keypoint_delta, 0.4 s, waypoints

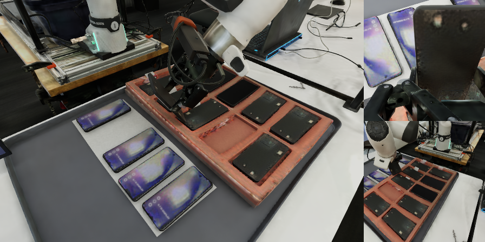R -26 339 434, -62 78 -10, -28 -11 95, 75. Camera 466, 1 69 72, 100 -2 0

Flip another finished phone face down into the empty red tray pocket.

R528481477599545558592552489
